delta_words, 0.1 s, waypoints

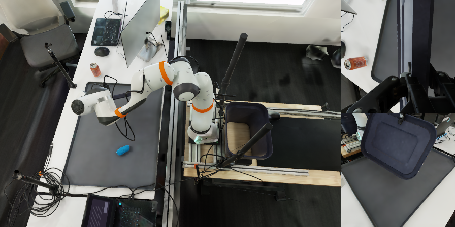R -380 1144 655, 7 83 56, 22 53 -82, 20. Camera 1485, 1 89 45, 100 -1 0

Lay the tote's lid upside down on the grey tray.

R right 10 down 50 away 60 tipaway 10 cw 7 tipleft 6 close 20
